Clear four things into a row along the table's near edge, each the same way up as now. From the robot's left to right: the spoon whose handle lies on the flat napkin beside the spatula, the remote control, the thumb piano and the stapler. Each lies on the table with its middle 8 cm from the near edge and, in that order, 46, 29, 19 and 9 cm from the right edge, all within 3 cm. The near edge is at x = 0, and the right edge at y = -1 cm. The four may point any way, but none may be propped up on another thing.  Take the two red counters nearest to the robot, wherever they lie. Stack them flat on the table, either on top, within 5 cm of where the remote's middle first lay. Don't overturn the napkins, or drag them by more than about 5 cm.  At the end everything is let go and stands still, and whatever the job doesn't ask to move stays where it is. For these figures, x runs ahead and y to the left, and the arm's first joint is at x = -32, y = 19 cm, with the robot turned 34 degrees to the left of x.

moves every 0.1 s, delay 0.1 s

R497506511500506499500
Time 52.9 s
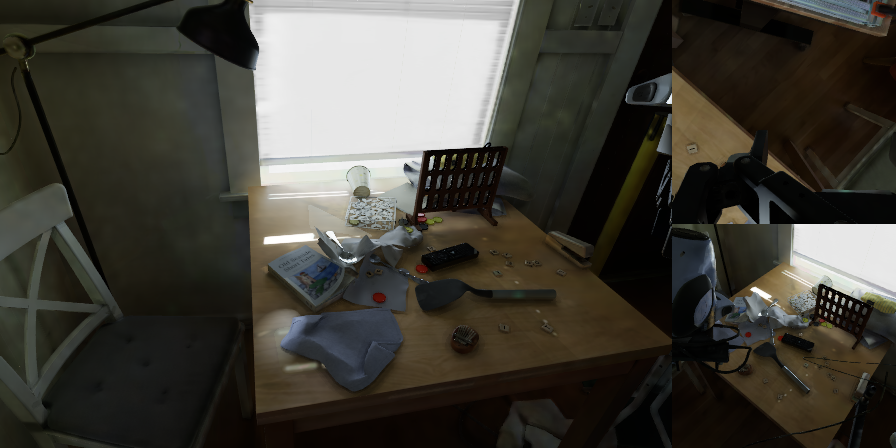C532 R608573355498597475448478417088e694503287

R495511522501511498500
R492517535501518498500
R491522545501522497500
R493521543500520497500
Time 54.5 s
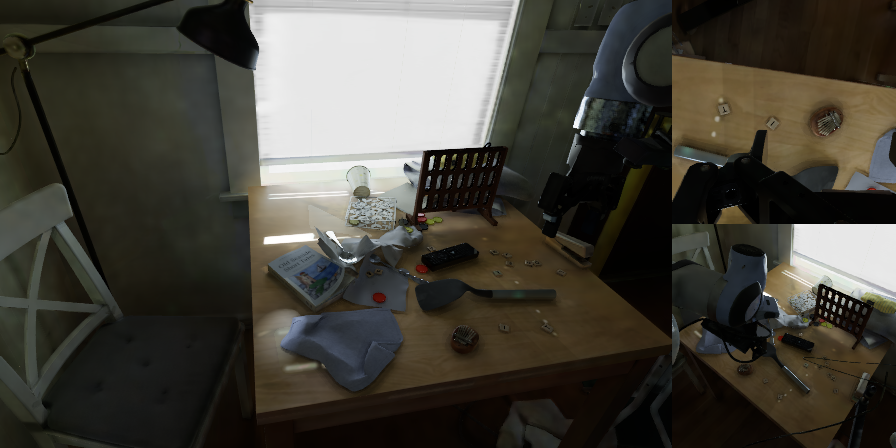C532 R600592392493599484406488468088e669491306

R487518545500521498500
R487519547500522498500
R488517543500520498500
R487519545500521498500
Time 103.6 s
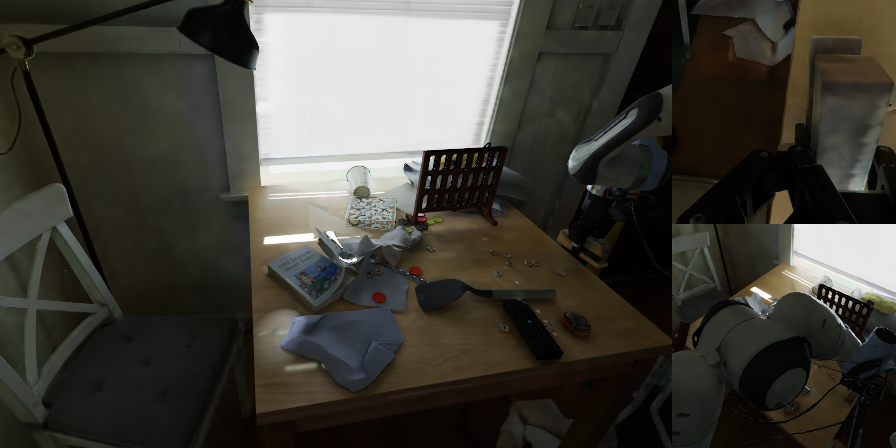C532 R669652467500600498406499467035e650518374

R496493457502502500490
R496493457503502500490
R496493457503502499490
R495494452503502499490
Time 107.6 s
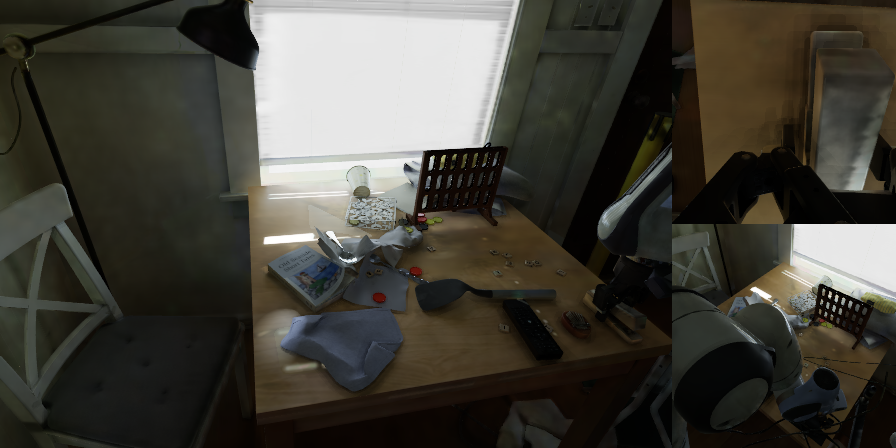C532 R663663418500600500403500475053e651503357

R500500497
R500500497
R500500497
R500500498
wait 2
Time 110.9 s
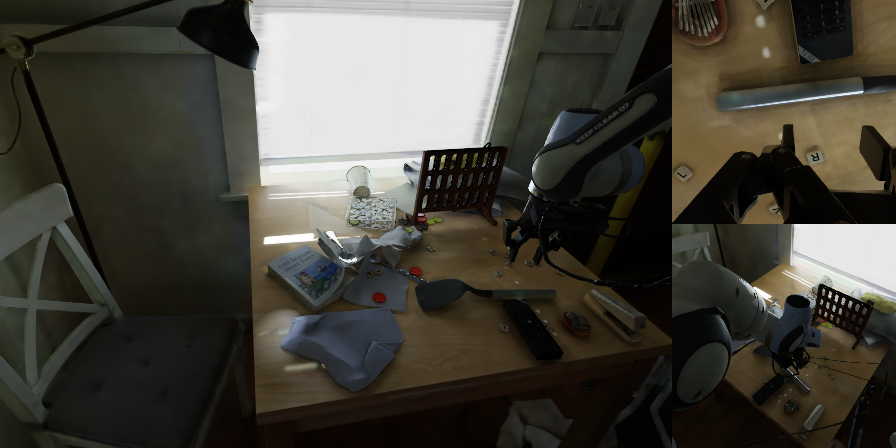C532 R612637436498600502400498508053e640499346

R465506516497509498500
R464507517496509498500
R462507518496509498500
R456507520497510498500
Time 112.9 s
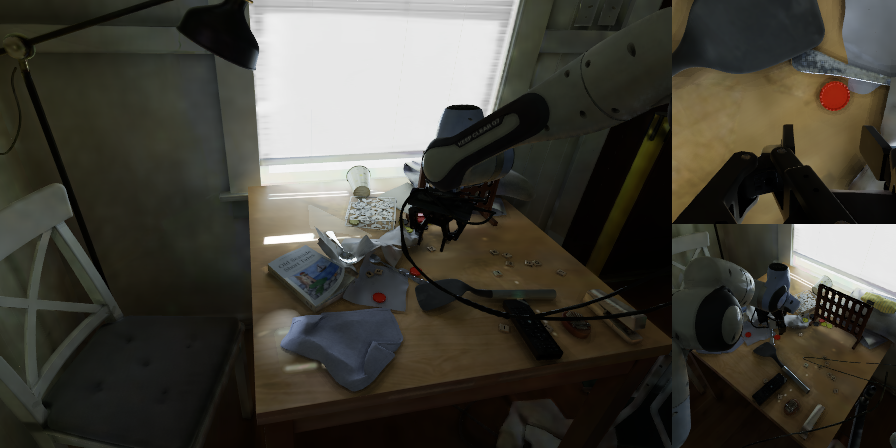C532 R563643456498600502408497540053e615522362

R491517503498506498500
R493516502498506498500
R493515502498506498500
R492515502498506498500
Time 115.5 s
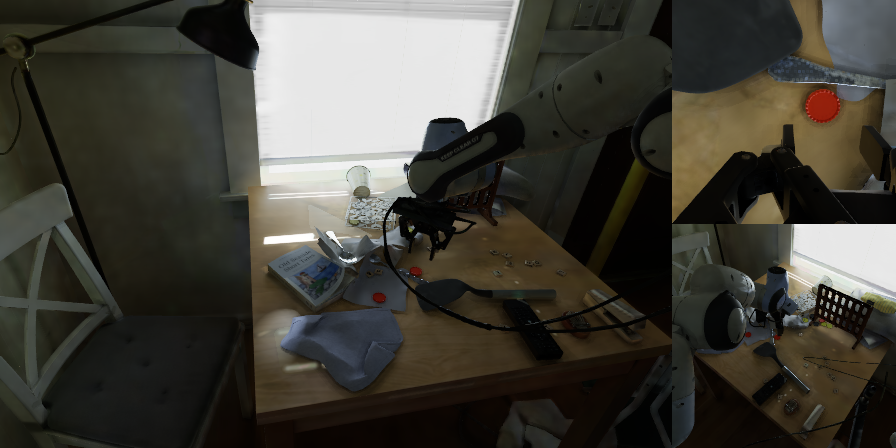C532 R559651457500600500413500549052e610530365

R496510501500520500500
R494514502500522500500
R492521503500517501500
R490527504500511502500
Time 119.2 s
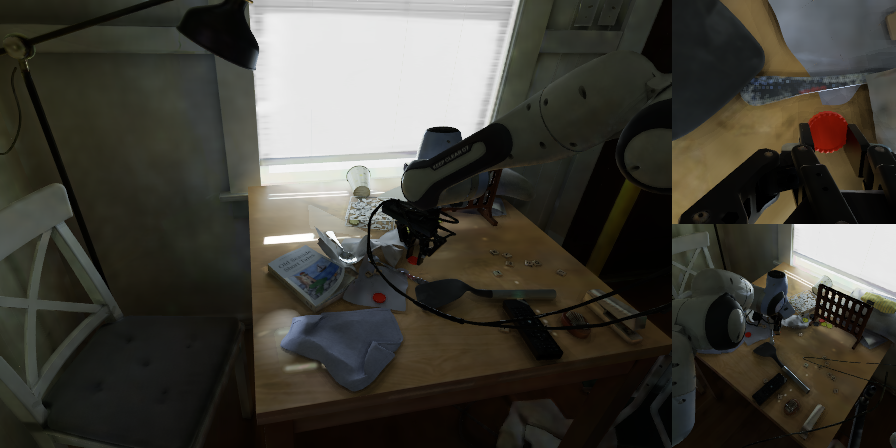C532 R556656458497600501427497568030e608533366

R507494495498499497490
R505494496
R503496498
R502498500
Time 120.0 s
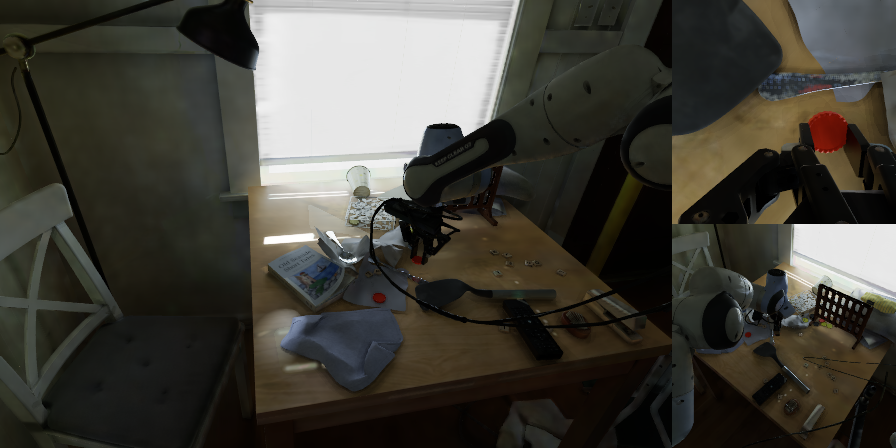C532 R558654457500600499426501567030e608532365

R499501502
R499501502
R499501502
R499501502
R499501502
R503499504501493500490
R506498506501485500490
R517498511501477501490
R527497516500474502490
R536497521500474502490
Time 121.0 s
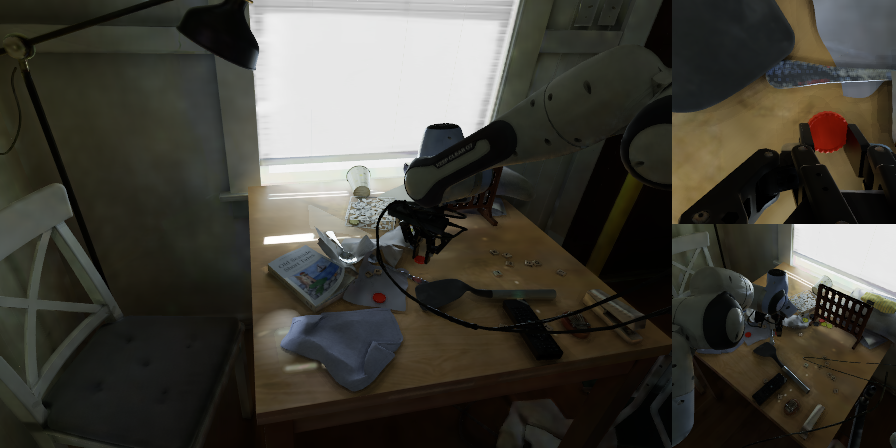C532 R561654458502600500417502556030e609532365

R541497522500474503490
R532497517500479503490
R529500514500478503490
R525501512500477503490
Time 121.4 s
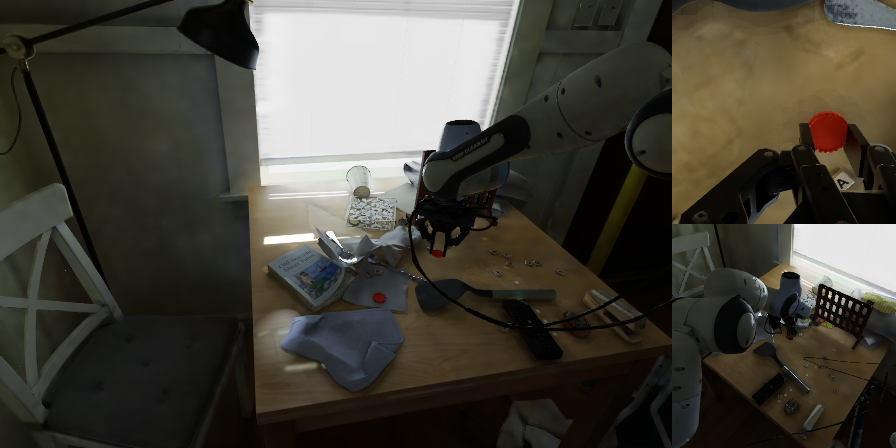C532 R574654465502600499407502536030e614532369

R516502508500481503490
R514505508501480503490
R512507508501478503490
R507506506501482503490
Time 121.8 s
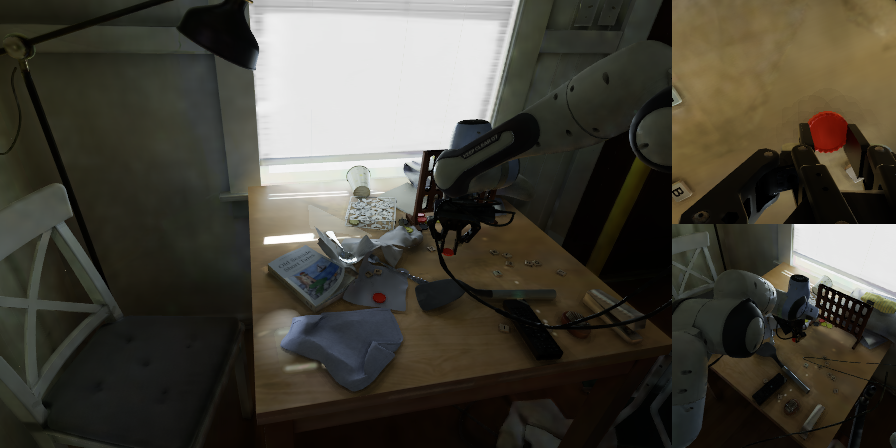C532 R581655468502600499402503517030e618532372

R505510505501482503490
R502512505501482503490
R500513504502484503490
R498515505502489503490
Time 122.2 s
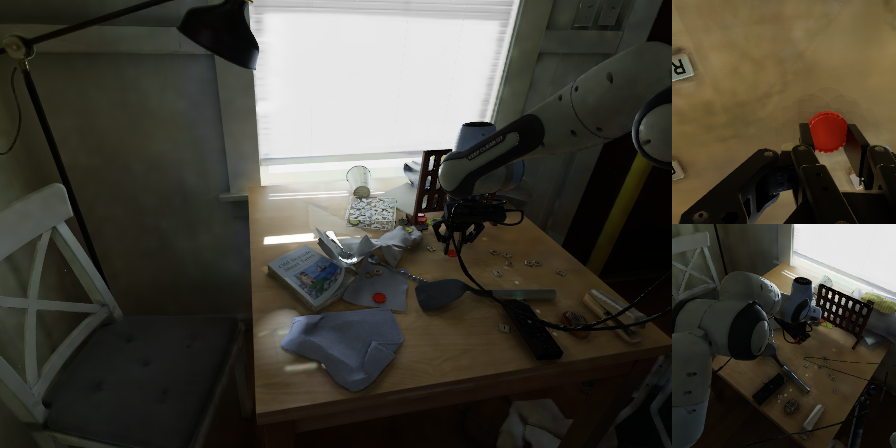C532 R583657469502600498400502500030e620532374

R497515505502493502490
R497515505502496502490
R496515505502497502490
R496515506502498502490
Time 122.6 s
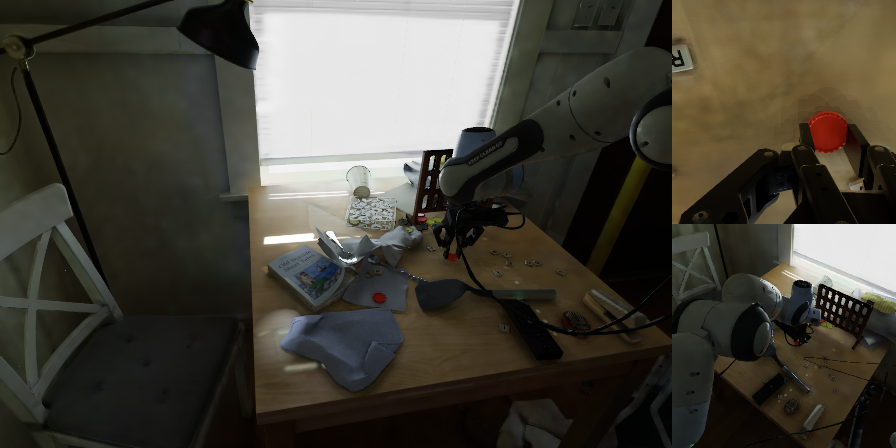C532 R583660468502600498400502494030e620533374

R497512506501498503490
R497509507501498503490
R496506507502498503490
R495505508502499503490
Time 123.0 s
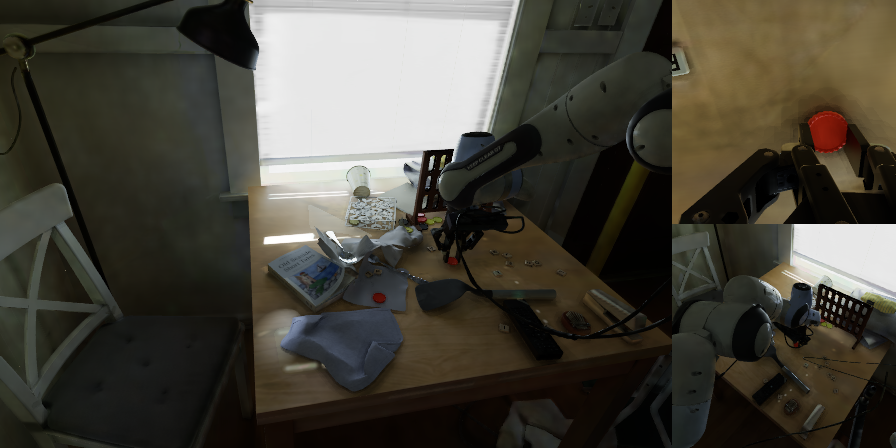C532 R584662468502600498400502494030e620534375

R495504508502499503490
R495505507502499503490
R496504506
R498503505
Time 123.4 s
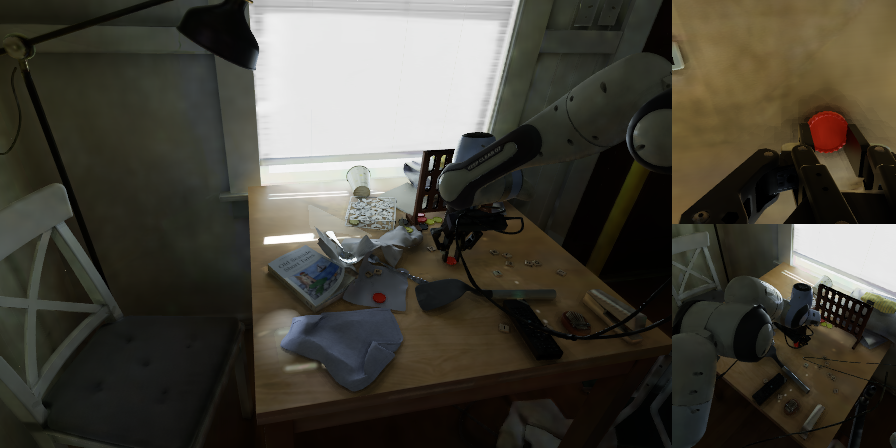C532 R583663469501600499400501493030e620534375

R498502503
R498500502500500500519
R498500501500500500519
R499500500500500500519
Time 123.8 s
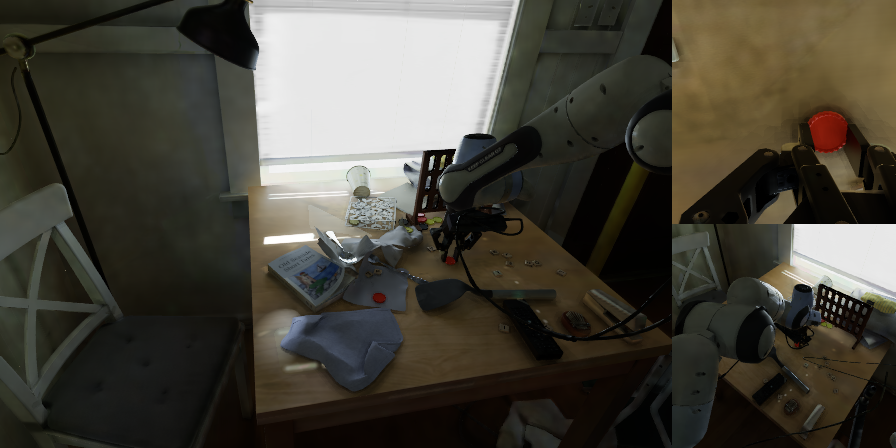C532 R583663470500600500400500493033e621535376

R500500499499500500513
hold
hold
hold
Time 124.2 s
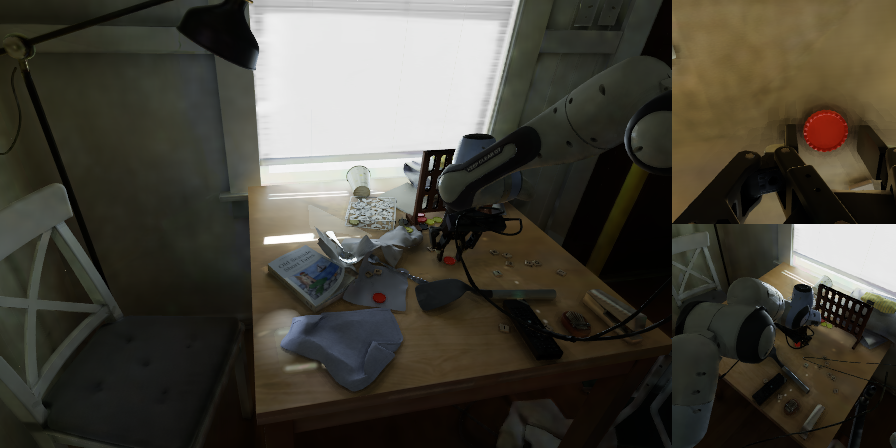C532 R582663470500600500400500492049e621535376

hold
hold
hold
hold
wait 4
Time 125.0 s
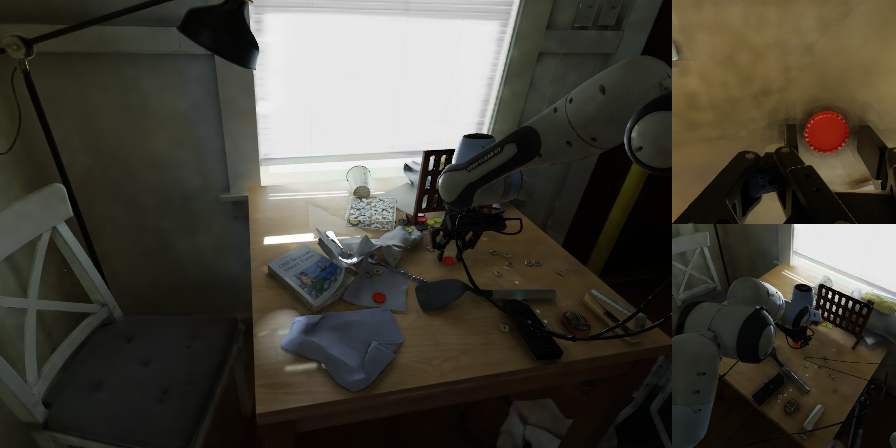C532 R583663470500600499400500492049e621535376

hold
R499488499500498500500
R500476500500496500500
R496463497500488500500
R494452494501481500500
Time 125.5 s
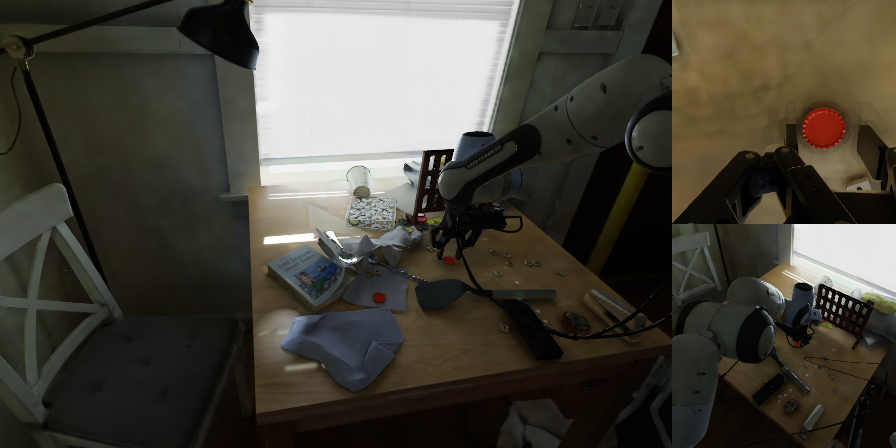C532 R582661470499600499401499490049e621535376

R487452489501476499488
R481456484501474499488
R474467477501473498490
R469476474501473497500
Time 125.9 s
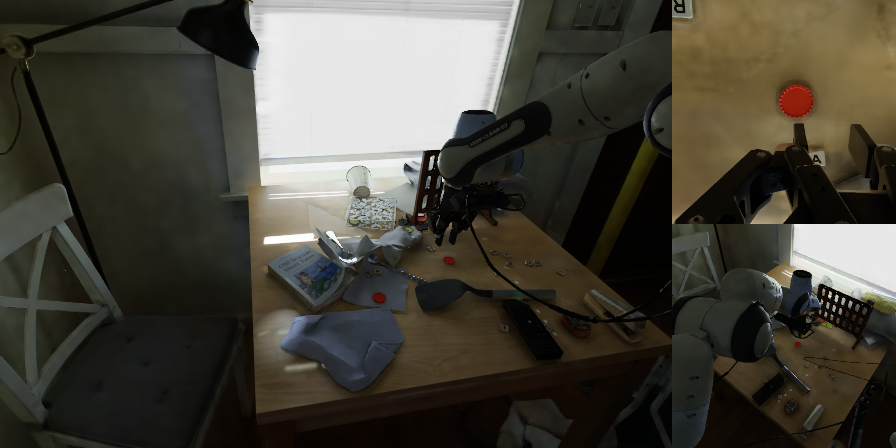C532 R576649470497600499405497468037e622529373

R477486477501479497500
R475492477501482497500
R473495477501483497500
R470496477501483497500
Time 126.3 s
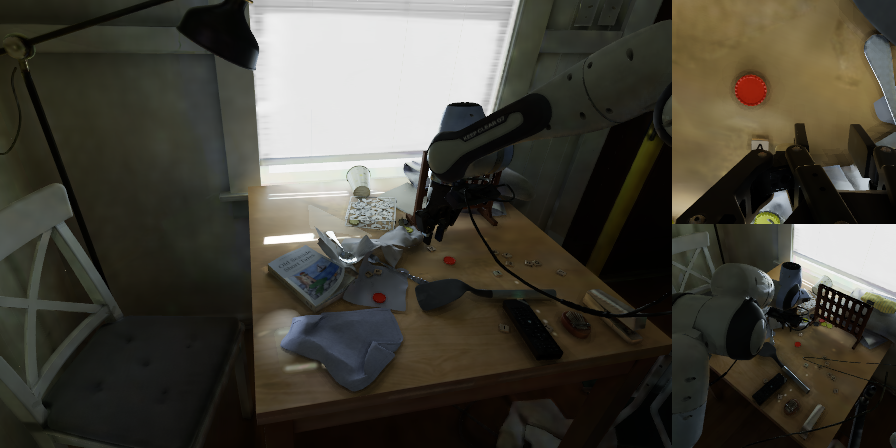C532 R566645464497600499414497449037e620527371

R469498478502482497500
R473499482502483497500
R478501486502485497500
R483502490502487497500
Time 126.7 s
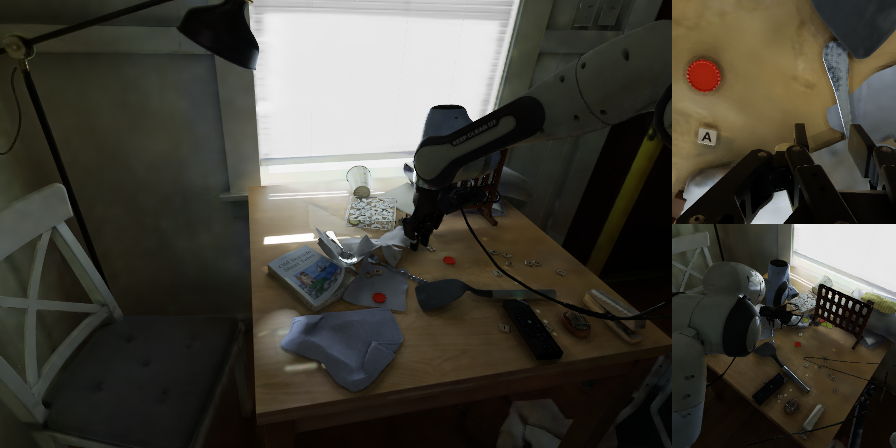C532 R556645457497600498424497435037e618527369

R487503494502490497500
R492503498502493497500
R494505499502492497500
R495507500503491497500
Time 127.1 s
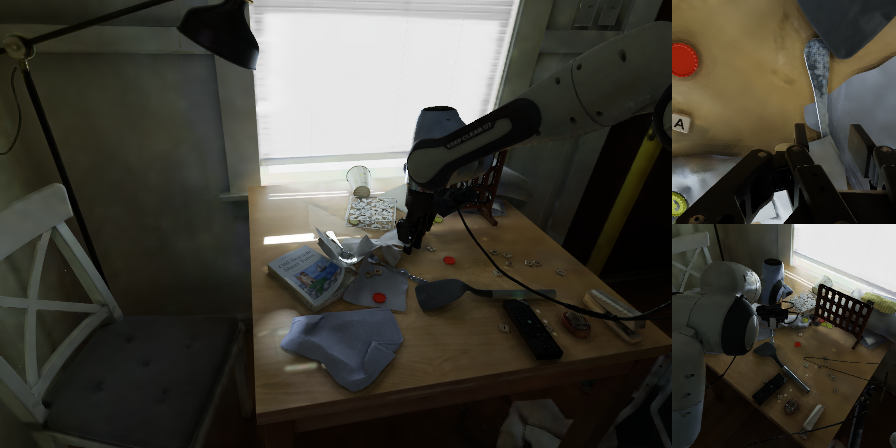C532 R552645454498600498430497429037e617528368

R495508499503490498500
R494509499503489498500
R493509500503489498500
R494508502503490498500
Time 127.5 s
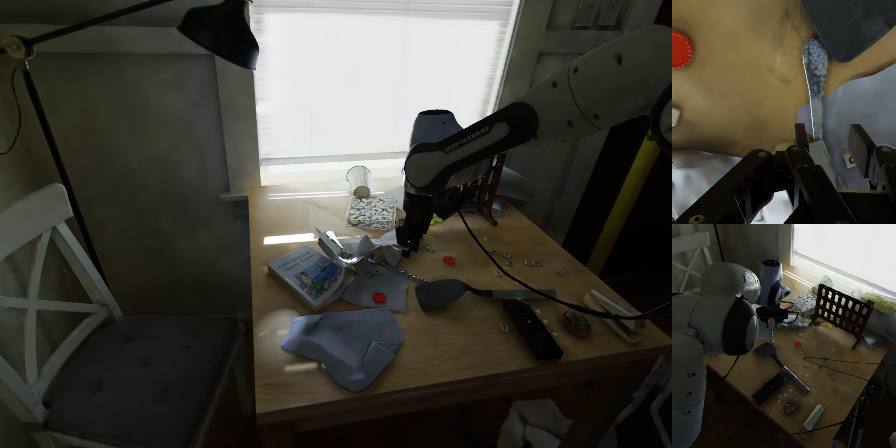C532 R551647453499600497436497423037e616529369

R495506503503493499500
R497504504503496499500
R498502504503497499500
R498502504503498499500
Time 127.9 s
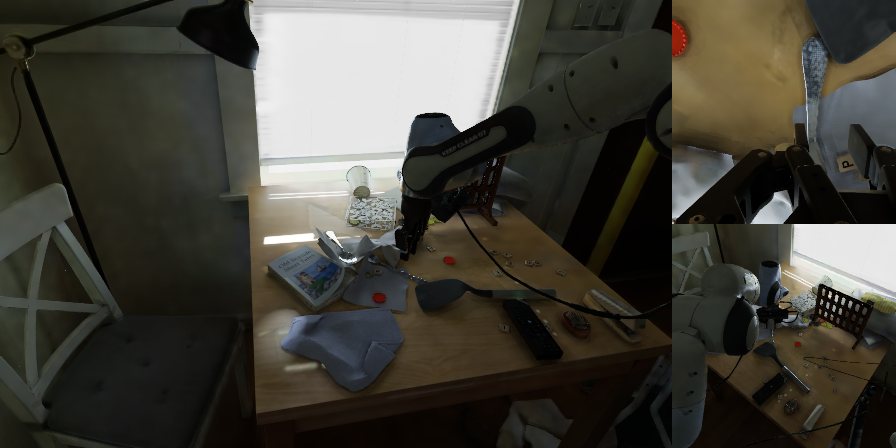C532 R550648453499600497441497419037e616530369

R498502504503498499500
R498502504503499499500
R498502503
R499501503
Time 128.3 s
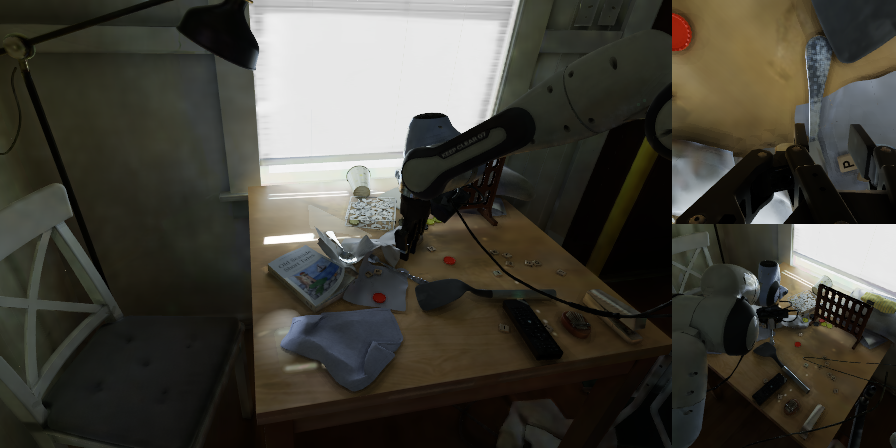C532 R550648453500600498443499418037e615530369

hold
hold
hold
hold
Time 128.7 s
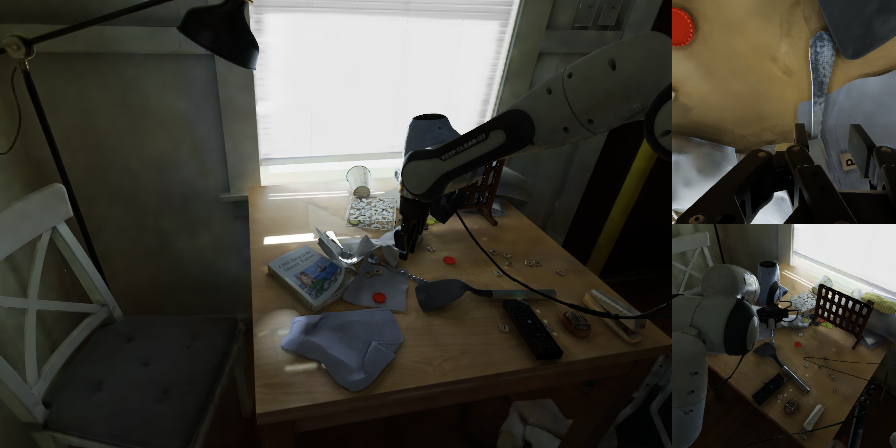C532 R549648454500600500443500418037e615530369

hold
hold
R499509500
R498518501
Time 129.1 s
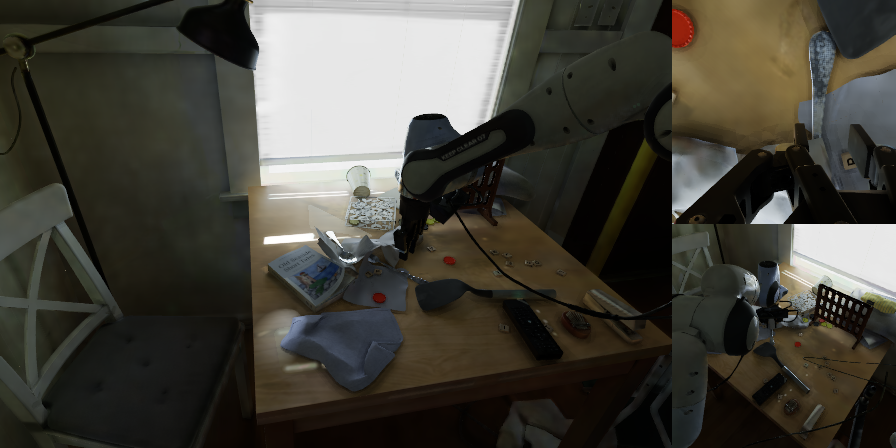C532 R549649454500600500442500418037e615530369

R497529502500499500500
R496537503
R497537502
R499533500
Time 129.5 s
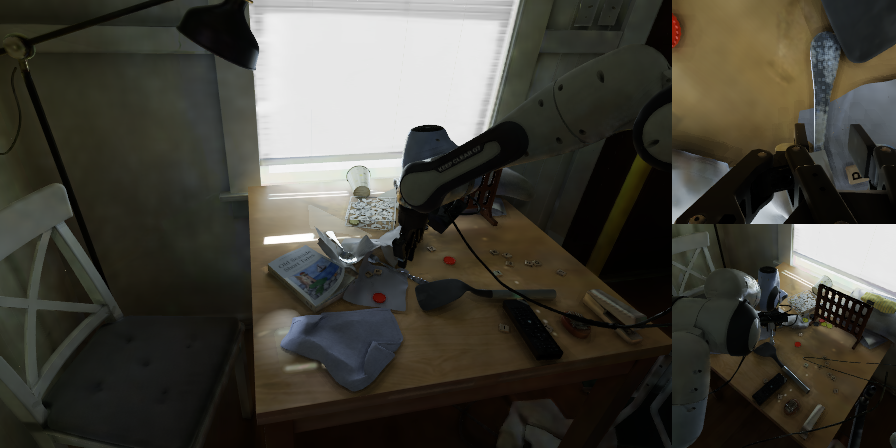C532 R549656454500600500442500418037e614534371

R500521500
R499510501
R499501502
R499499502
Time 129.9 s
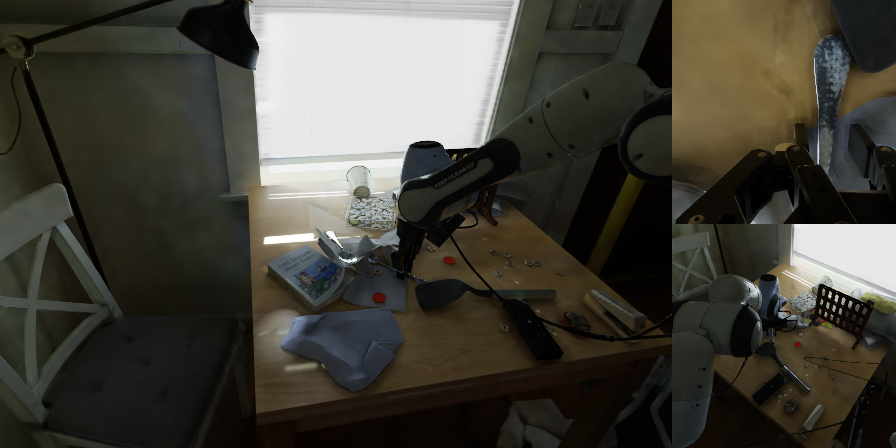C532 R549663453500600500442500418037e613538372

hold
hold
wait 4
R500500500500499500463
R500500500500499500463
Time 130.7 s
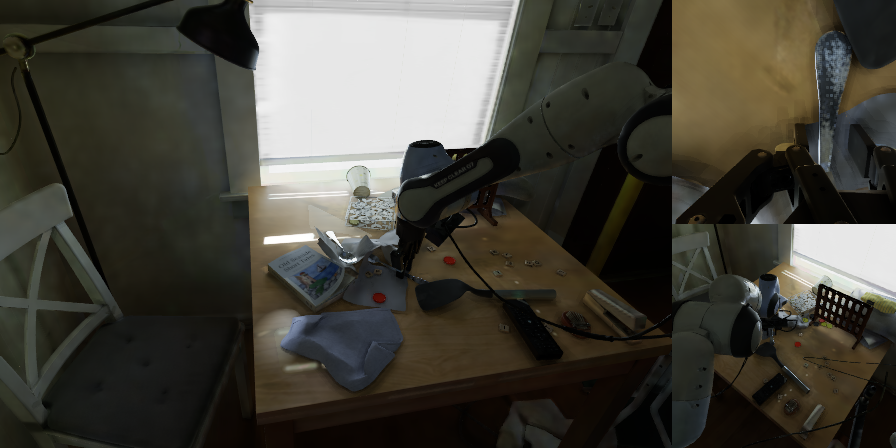C532 R549663454500600500442500418035e613538372

R500500500500499500467
R501500499500499500475
R501500499500499500484
R501500499500499500488
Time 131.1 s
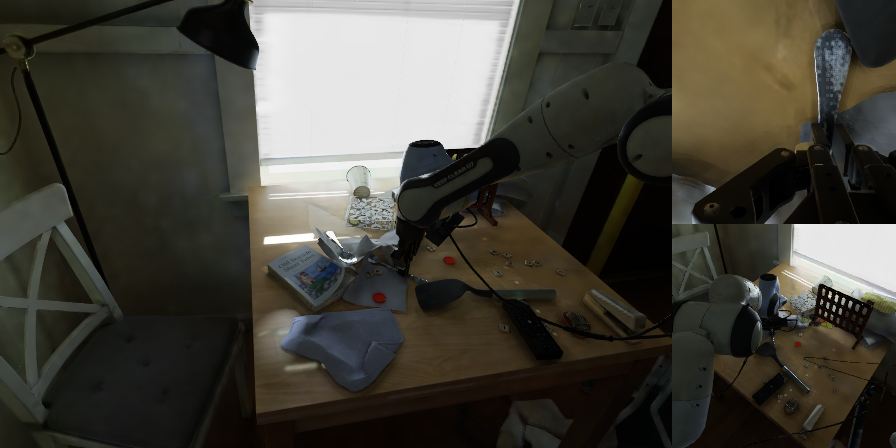C532 R549663454500600500443500418013e613538372

R501500499500499500488
R501500499500500500488
hold
hold
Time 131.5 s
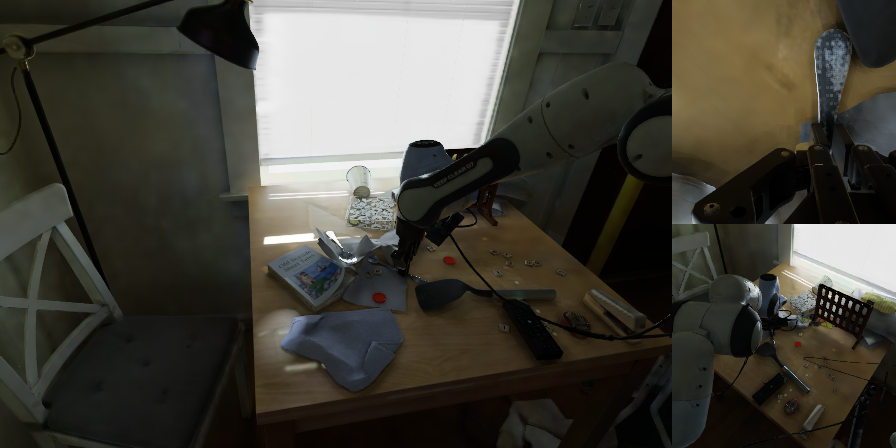C532 R549663454500600500443500418013e613538372

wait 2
R503498503500494500490
R506495507500488500490
R507489506497489496490
R508482505495493492490
R508477502491497486490
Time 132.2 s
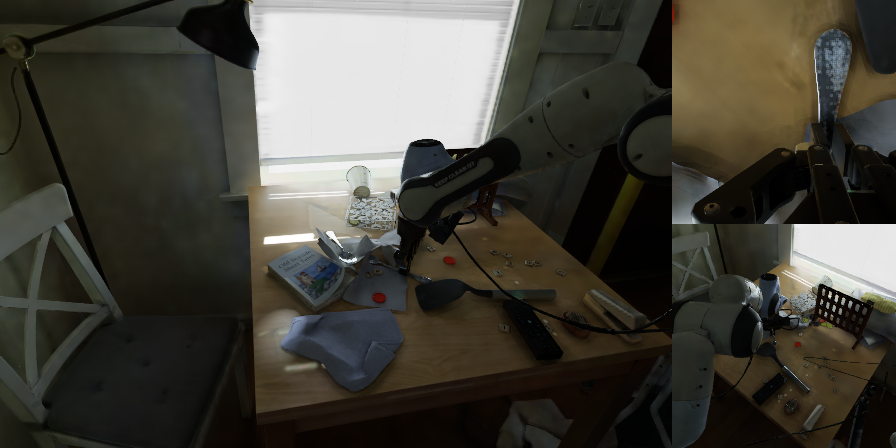C532 R550662454501600500451500413013e613538373

R506475502489499482490
R501482503492500486490
R497491506496500491490
R497499506499501495490
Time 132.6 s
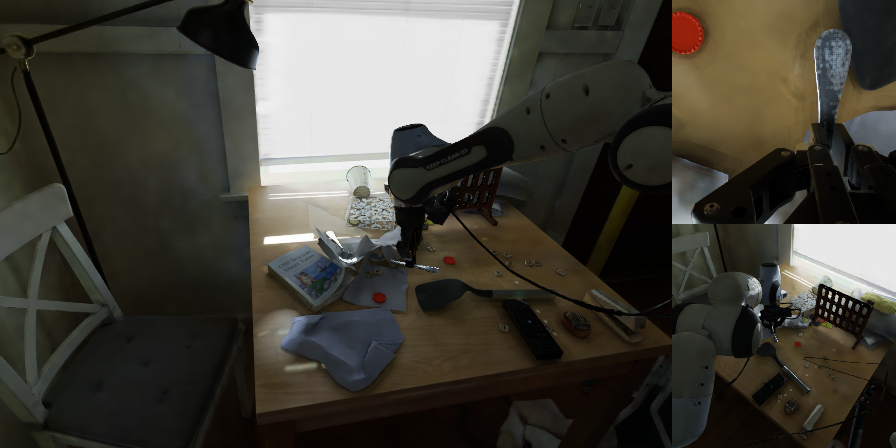C532 R553655454514599491453498412013e611541373

R500501504500502496490
R501499503500502496490
R501496503500502497490
R499495502
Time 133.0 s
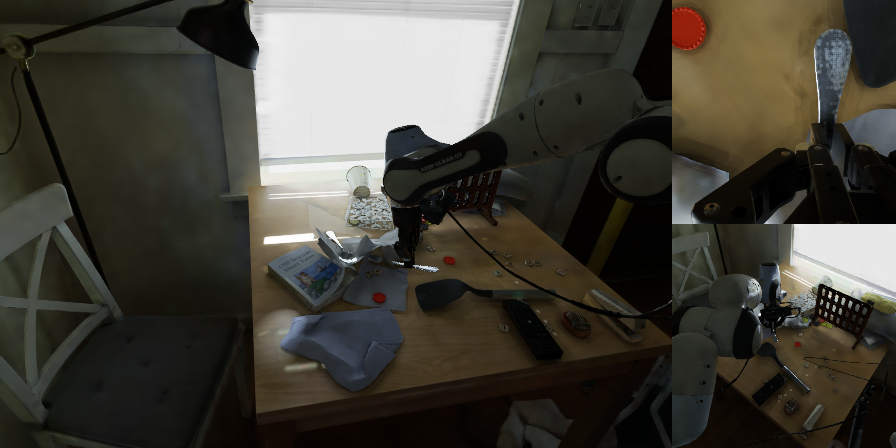C532 R552656454517598490453499412013e610545374

R499496502
hold
hold
hold
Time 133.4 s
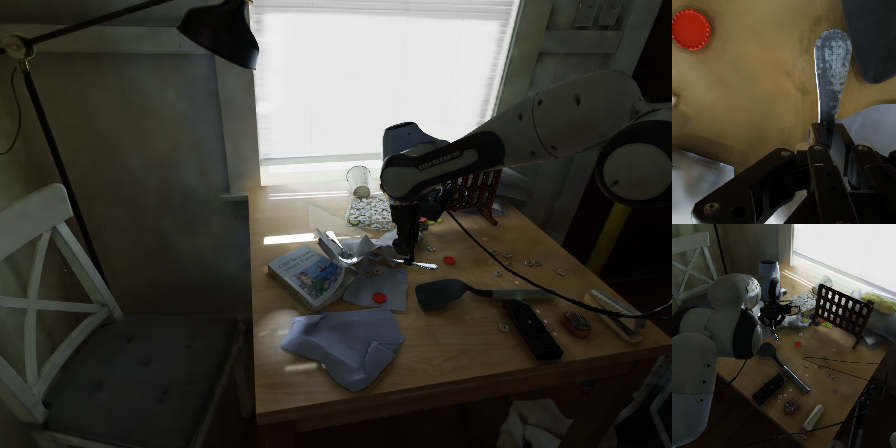C532 R552655455518598490452500412013e609546374

hold
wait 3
R508497494
R517495490
R528492483500500501490
